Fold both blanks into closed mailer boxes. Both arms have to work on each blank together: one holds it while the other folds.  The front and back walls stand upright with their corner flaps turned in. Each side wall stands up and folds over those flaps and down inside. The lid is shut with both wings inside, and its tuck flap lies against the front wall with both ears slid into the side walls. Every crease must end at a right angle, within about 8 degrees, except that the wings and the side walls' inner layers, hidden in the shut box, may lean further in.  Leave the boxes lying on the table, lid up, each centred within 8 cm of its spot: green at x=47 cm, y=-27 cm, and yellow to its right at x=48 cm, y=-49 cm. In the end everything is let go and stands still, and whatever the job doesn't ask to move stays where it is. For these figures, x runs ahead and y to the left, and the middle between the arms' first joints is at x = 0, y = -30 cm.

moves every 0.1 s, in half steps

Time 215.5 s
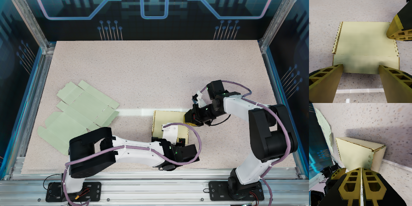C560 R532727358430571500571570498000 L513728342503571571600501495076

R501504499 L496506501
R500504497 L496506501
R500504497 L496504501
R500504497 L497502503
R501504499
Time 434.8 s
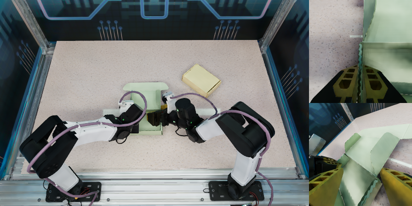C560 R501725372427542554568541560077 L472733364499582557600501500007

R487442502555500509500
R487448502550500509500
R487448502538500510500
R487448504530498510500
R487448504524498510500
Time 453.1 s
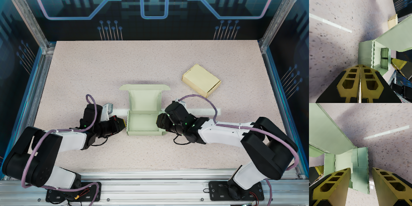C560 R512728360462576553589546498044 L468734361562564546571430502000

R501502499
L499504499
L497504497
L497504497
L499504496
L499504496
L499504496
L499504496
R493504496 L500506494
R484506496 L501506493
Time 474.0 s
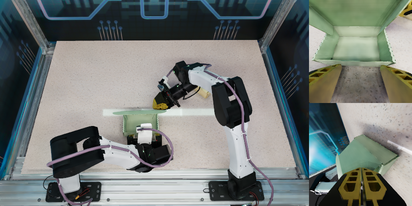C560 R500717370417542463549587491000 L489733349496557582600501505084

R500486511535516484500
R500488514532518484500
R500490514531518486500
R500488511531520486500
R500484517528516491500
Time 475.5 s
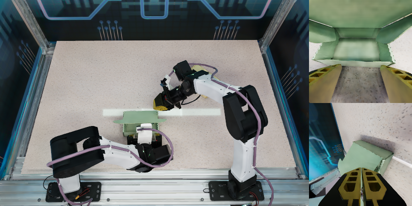C560 R501715369420557482558581500000 L489733349496557582600501505084

R499504501
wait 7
L498500482500502500500
L495502462500504500500
R497508492503504491500 L491502441499504501495
R497516480507510482500 L486500422499502501495
R495524473511516472500 L471498427500500503494
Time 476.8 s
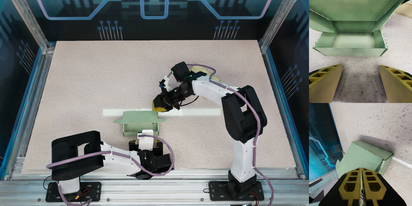C560 R500717369422560482561580501000 L491734342499559581600499502079

R503522469514518469500 L460492435503496503494
R505510483518520467500 L461488462504494501494
R508506494521520467500 L463486481506494503495
R510514501518518470500 L467486493506494503500
R513520498515516473500 L472488497506498506500
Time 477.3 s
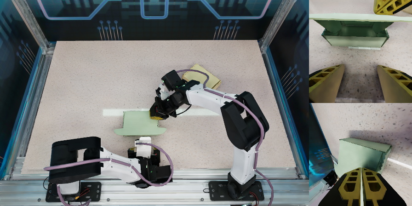C560 R498723362436576491576564502000 L489734335498560580600498503071

R516514501511514483500 L475488497506498506500
R516510504510512484500 L477488497506500506500
R513506507508510489500 L480488497506500506500
R510502507507508490500 L486494497
R507502504506506494500 L493498499
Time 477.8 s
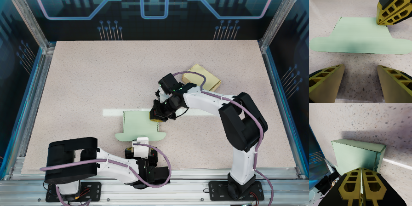C560 R498726361442582495582558502000 L486732334497558581600500504071

R507506504504506496500
R507506504504506496500
R509510503503506497500
R509512503503506497500
R508514500503506497500
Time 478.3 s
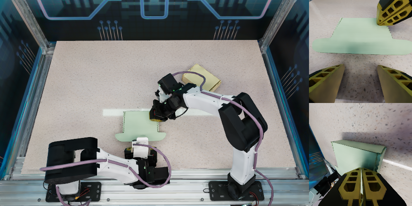C560 R498726362442582496582558502000 L486732334496558582600501504071

R508514500503506497500
R510512498501506496500
R508510500
R510508501
R510508501
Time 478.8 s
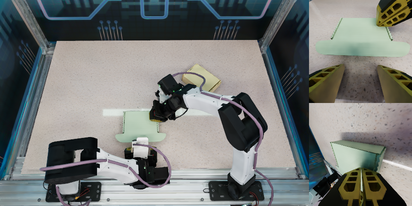C560 R498727362442582497582558502000 L486732334496558582600501504071

R510508498
R510508498
R510508498
R508506497
R510506496
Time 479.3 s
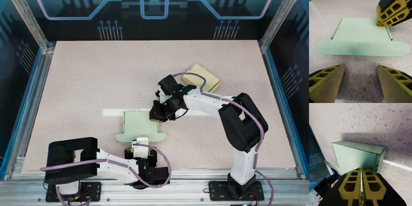C560 R498727362442581498581558502000 L486732334496558582600501504071

R508506497
R508506497
R508506497
R508506497
R508506497 L499508507
R508506497 L496514513499502499500
R507504499 L497514525
R506504497 L503510537
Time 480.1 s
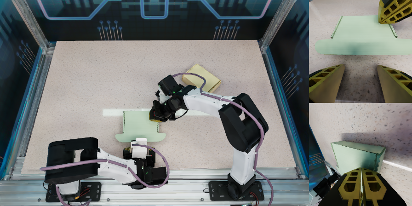C560 R498727362442582498582558502000 L484734336496557582600503502071

R504504496 L509498537
R504504496 L513488527500502494500
R504504496 L514482514499502493500
R504504496 L511476508499502493500
R504504496 L509470511499500493500
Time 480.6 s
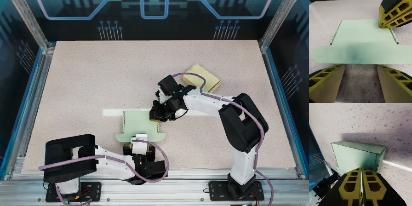C560 R498727362442582499582558502000 L485733339497557582600503501071

R504504496 L507468513499500493500
R504504496 L507468515497498494500
R503504494 L504466518
R503504494 L506466523
R503504494 L509464525
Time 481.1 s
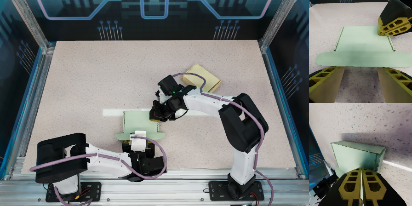C560 R498727362442582499582558502000 L484729340497556583600502502071

R504504496 L513466524
R504504496 L514470522496500496500
R504504496 L514476520496502496500
R503504494 L516480518496502496500
R501504496 L517482514496502493500
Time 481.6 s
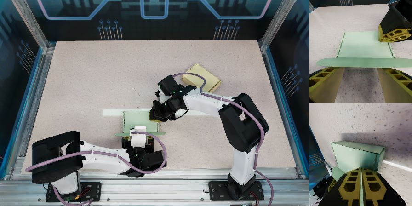C560 R498727362442582499582558502000 L483726343496556583600504502071

R503504497 L517484511496500490500
R503504497 L518484510497500489500
R503504497 L518484510497500489500
R501504496 L518484510497500489500
R503504497 L517484508498500490500
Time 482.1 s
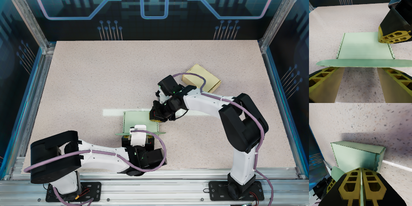C560 R498727362442582499582558502000 L484725344496557582600504502071

R503504497 L516488504499500493500
R503504497 L510496501
R501504496 L504500501
R501504496
R503504497
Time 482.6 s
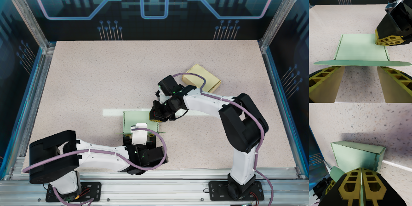C560 R498727362442582499582558502000 L485724345498558582600501502071

R503504497
R503504497
R501506496 L491514492500506503507
R501508496 L481528485500512508507
R503508497 L453538482500524514512
R503508497 L429538481500534520508
R503508497 L439526485499532516500
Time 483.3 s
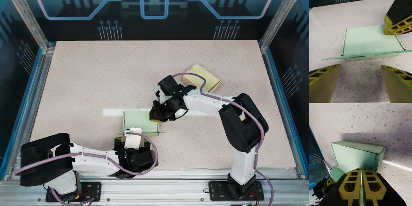C560 R498727362442582499582558502000 L477729342502558581599509492085

R501508496 L455510495500530511500
R503508497 L469508497500528511500
R503508497 L462512493499528513500
R503508497 L466514492499526513500
R501508496 L473514493500522511500
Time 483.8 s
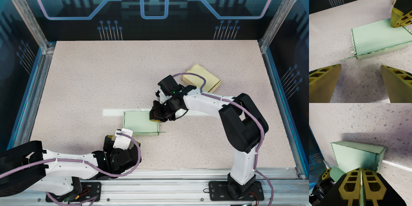C560 R498727362442582499582558502000 L469729342510559580596515478085

R501508496 L480512497500524511500
R503508497 L486508503499526513500
R503508497 L490504504499526513500
R503508497 L503504503499522510500
R501508496 L511508500499516507500
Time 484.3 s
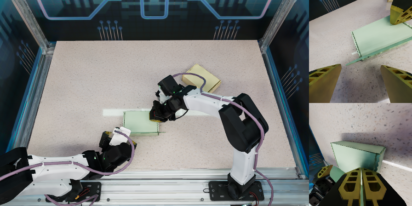C560 R498727362442582499582558502000 L467728344515559579592521467085

R501508496 L513512498499512504500
R503508497 L510512498499506501500
R503508497 L507508499
R503508497 L507506499
R501508496 L507504499
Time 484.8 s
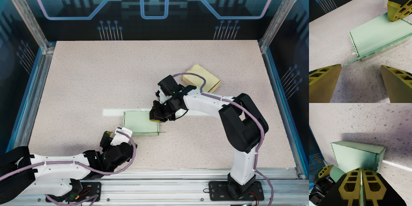C560 R498727362442582499582558502000 L467729344515560579591523465085

R503508497 L507504499
R503508497 L504504499
R503508497 L504504499
R501508496 L501504499
R501508496 L497506497
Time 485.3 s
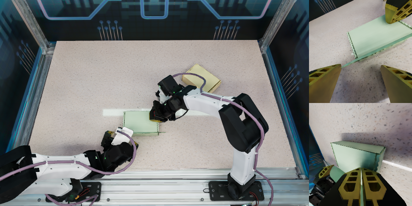C560 R498727362442582499582558502000 L468729344517560579591521464085

R503508497 L497506497
R503508497 L494506497
R503508497 L494506497
R501508496 L494504497
R503508497
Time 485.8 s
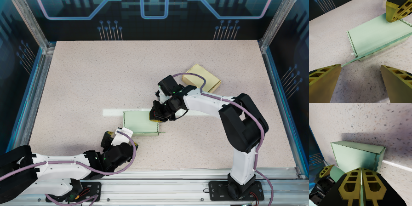C560 R498727362442582499582558502000 L468729344517560578591522464085

R503508497
R503508497
R501508496 L503500500
R501508496 L508500500
R501508499 L508500500
R503508497 L510500501
R503508497 L511496500
R503508497 L513496496
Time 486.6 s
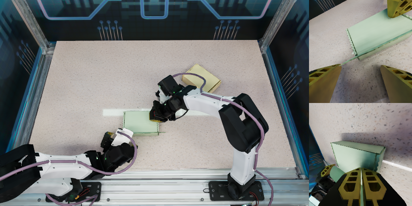C560 R498727362442582499582558502000 L468731344516561578590523463085

R501508496 L514494494
R501508496 L513496493
R501508496 L508496494503494494500
R503508497 L506496494503492494500
R503508497 L506494497504486493500
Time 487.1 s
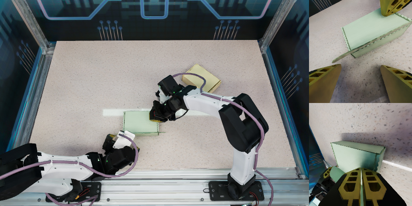C560 R498727362442582499582558502000 L470732341518562576590521461085

R503508497 L504494499506480491500
R503508497 L507492501504476490500
R501508499 L509486506506474489500
R503508497 L511482508507472487500
R503508497 L509482508507472487500
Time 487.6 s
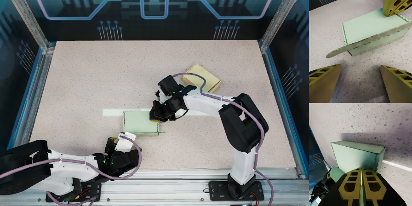C560 R498727362442582499582558502000 L472733340515562577594516470085

R501508496 L506484508507472490500
R501508496 L503484508507472490500
R501508496 L503484508507474493500
R503508497 L500486508507478493500
R503508497 L500486508507480496500
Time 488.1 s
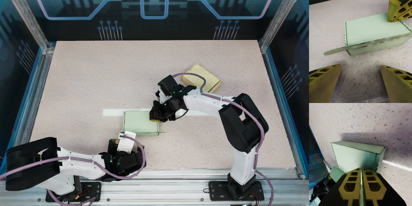C560 R498727362442582499582558502000 L473733340510561579598509481085

R503508497 L500486506507484499500
R503508497 L500486506507488501500
R503508497 L500484506507490501500
R503508497 L497486506509492503500
R501508496 L497486506507494504500
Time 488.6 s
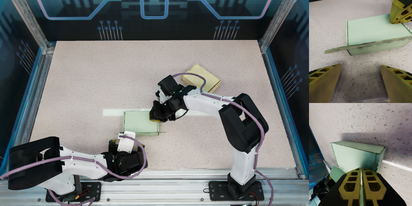C560 R498727362442582499582558502000 L473733340508561579599507485085

R501508496 L497486506507494504500
R501508496 L497488506507494504500
R503508497 L497492503504496504500
R503508497 L496498501
R503508497
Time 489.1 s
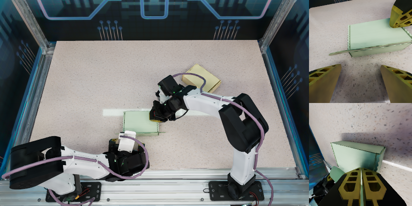C560 R498727362442582499582558502000 L473731341505558581599509488085

R503508497
R503508497
R501508496
R501508496
R503508497 L484500502500514506500
R501508499 L467500502500524511500
R503508497 L466502500499524510500
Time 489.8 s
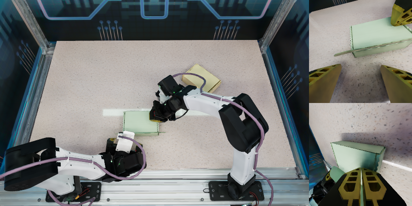C560 R498727362442582499582558502000 L471731341505558582598513484085

R503508497 L473500507497530511500
R503508497 L489502511494536514500
R501508496 L494504509494534511500
R501508496 L507502507494538511500
R503508497 L518504507496542513500
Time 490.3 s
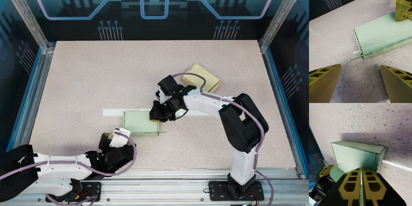C560 R498727362442582499582558502000 L465729344511559580593523470085

R503508497 L516504504496534507500
R503508497 L523504500497526503500
R501508496 L528502497497520497500
R501508496 L528502497499514493500
R503508497 L530502498497512492500
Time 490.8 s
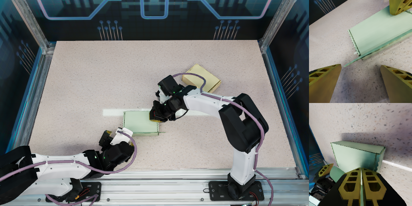C560 R498727362442582499582558502000 L466730345514561578588529462085

R503508497 L530498498498510490500
R501508499 L530496501500508489500
R501508496 L531492500500508486500
R503508497 L533490498500508486500
R501508499 L534488500501508484500
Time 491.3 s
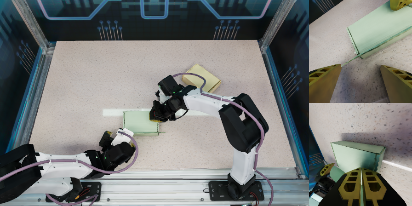C560 R498727362442582499582558502000 L466731344513562577587530461085

R501508499 L531488500501508484500
R501508496 L530488501501506484500
R501508496 L528488503501506484500
R503508497 L528488503500506486500
R503508497 L525490500501506487500
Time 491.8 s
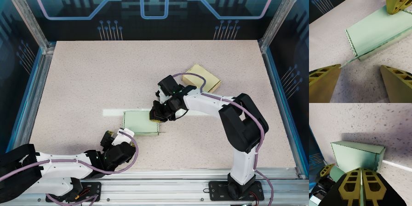C560 R498727362442582499582558502000 L468731344516561577587528460085

R501508499 L520492500500506492500
R501508496 L514494500500504494500
R503508497 L506498500
R501508499
R501508499
R500508497
R500508497
R503508497 L503498500
R503508497 L506498500
R503508497 L504500499
R501508496 L506500497
R501508499 L504502496
R501508499 L506504494
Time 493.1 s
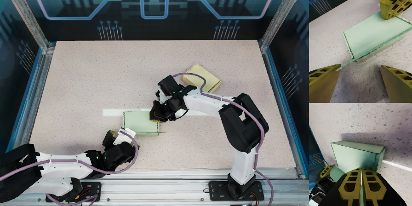C560 R498727362443582499582557502000 L470730344519561577588525459085

R501508499 L504504493
R500508497 L504504493
R500508497 L503502494
R500508497 L497504497
R501508499 L494506500
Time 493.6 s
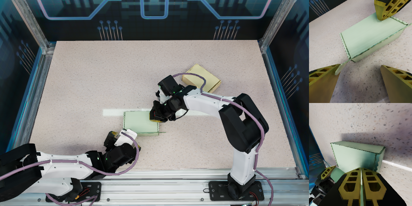C560 R498727362443582499582557502000 L472730343521561576587524456085

R501508499 L492506500
R501508499 L492506500
R500508497 L492504500
R500508497 L492504500
R500508497 L493502501
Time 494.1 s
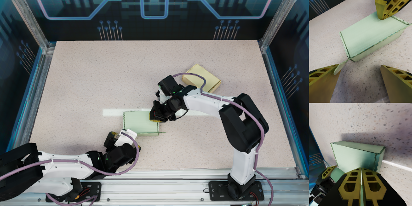C560 R498727362443582499582557502000 L472731343521561576587523457085

R501508499 L493502501
R501508499 L493500501
R500508497 L494500500
R500508497 L494500500
R500508497 L496502499
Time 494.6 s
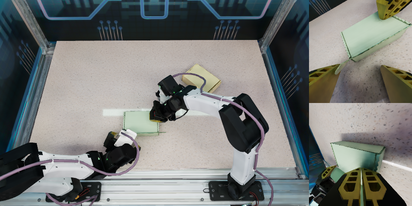C560 R498727362443582499582557502000 L471730343520561577588524458085

R501508499 L496502499
R501508499 L496502499
R501508499 L496502499
R500508497 L496502499
R500508497 L497502500
R500508497 L497502500
R501508499
R501508499
R500508497 L499504496499498499500
R500508497 L500504494500494497500
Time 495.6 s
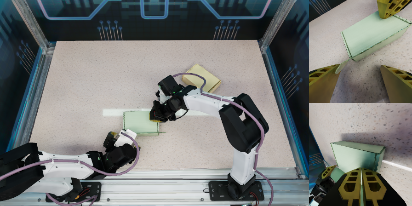C560 R498727362443582499582557502000 L471731343519561577588524459085

R500508497 L501504493500486492500
R501508499 L503504494500480489500
R501508499 L506504497500476489500
R501508499 L510498501501474484500
R500508497 L511494503503472483500
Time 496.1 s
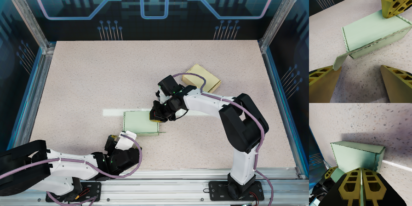C560 R498727362443582499582557502000 L472732342515560578593519468085

R500508497 L509496503503472483500
R500508497 L506496503503472486500
R501508499 L503498503503474489500
R501508499 L501498504501476490500
R501508499 L500498506501478490500
